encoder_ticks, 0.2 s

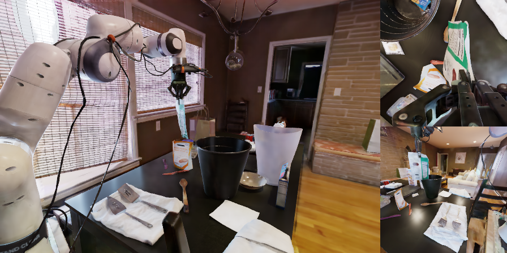R joints -6 27 25 -61 -13 88 -50, 672 115 469, 4 -3 -100, -92 40 -5, 7. Camera 19 -610 556, 69 69 -21, 71 -71 1
1977,2350,2336,1351,1898,3044,1478,7

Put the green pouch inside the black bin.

1959,2371,2311,1432,1919,3020,1583,0
